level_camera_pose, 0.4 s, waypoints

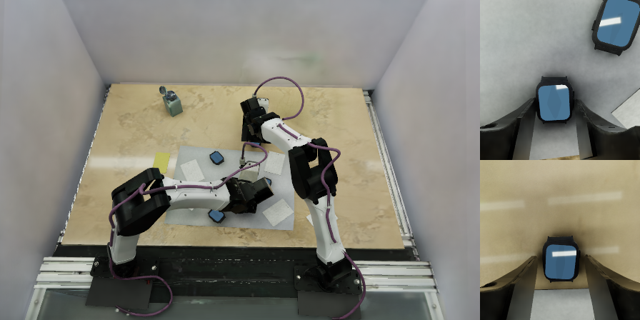R 78 942 646, 5 82 57, 100 0 -9, 57. L 28 942 385, 11 82 56, 98 0 -19, 43. Camera 966, 2 86 50, 100 -2 0
R520735411505582557600500491057 L507735346511582556598500481043

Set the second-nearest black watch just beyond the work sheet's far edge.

R521720409503581559600502492066 L507735346511582556598500481035
